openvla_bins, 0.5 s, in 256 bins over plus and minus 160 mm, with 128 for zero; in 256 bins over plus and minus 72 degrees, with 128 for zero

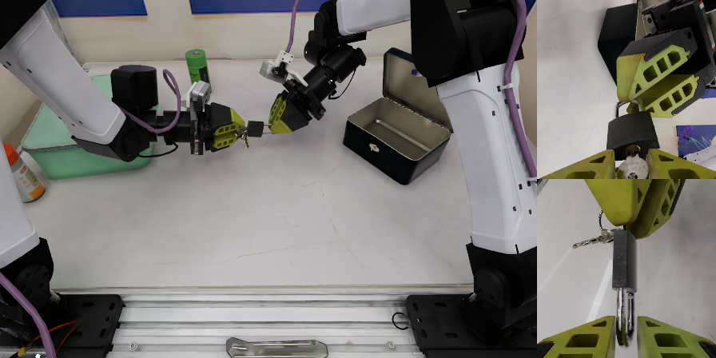R 12 -100 616, -72 68 15, -28 -48 83, 10. L -56 -96 600, 97 -2 25, 20 -56 -81, 16. Camera 477, -3 -67 -74

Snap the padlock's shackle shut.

128 128 128 128 128 128 19 128 128 129 128 128 128 0
